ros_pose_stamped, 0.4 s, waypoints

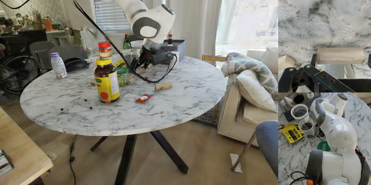R 709 -150 17, 7 55 -83, -99 15 1, 88. Camera 92 -649 280, 69 57 -45, 61 -79 -6
pose: {position: {x: 0.7094, y: -0.1499, z: 0.0168}, orientation: {x: -0.622, y: 0.728, z: 0.192, w: 0.215}}
gripper: {position: 0.0878}

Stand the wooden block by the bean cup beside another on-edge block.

pose: {position: {x: 0.7109, y: -0.1501, z: 0.0154}, orientation: {x: -0.625, y: 0.725, z: 0.192, w: 0.214}}
gripper: {position: 0.0357}
